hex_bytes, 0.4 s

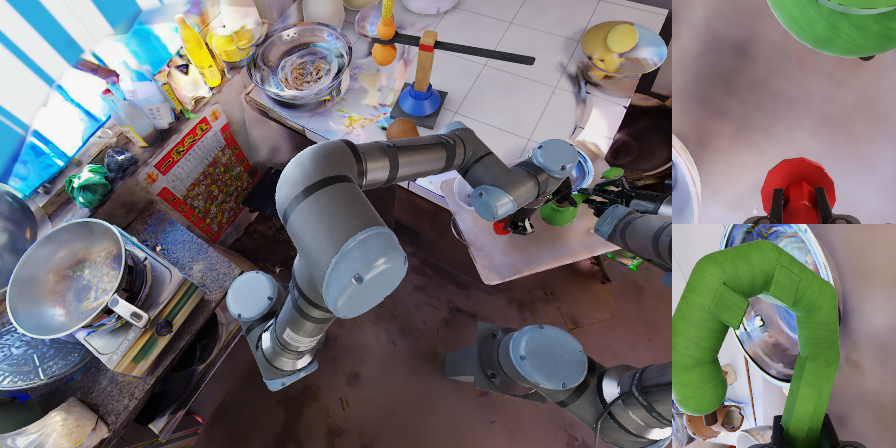R 553 843 432, -50 61 61, 18 77 -61, 24. L 358 878 377, 3 100 1, 34 0 -94, 21. Camera 973, -10 91 41, 99 11 0

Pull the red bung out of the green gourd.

800800800800800800FF48047FF7F1800800800FEE
